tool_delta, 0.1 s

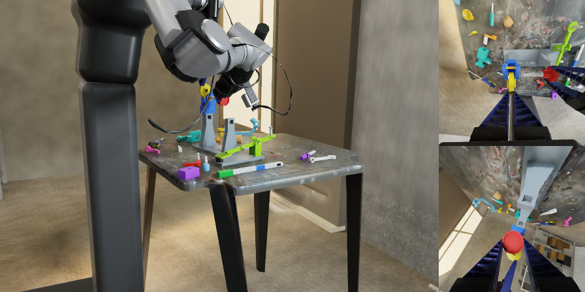R 14 138 1329, -18 63 75, -77 38 -51, 41. L -59 89 1400, -1 100 0, 57 0 -82, 10. Camera 325, 0 22 98, 100 0 0

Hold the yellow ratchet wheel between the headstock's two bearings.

R500500500500500500459 L501500502500500500490
